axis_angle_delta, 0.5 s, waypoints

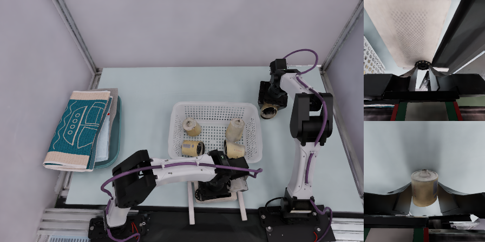R 462 -339 27, 31 -7 -95, -26 -97 -1, 63. L 89 -12 52, 0 2 -100, -100 -9 0, 33. Camera -171 24 959, 54 3 -84, -5 -100 -6

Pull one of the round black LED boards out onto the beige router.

right position: -0.3 -0.4 -0.3; rotation: -0.48 0.40 -0.78 1.0; gripper: 2.1
left position: -0.2 -0.1 -0.5; rotation: -0.61 -0.61 0.51 0.7; gripper: 0.1
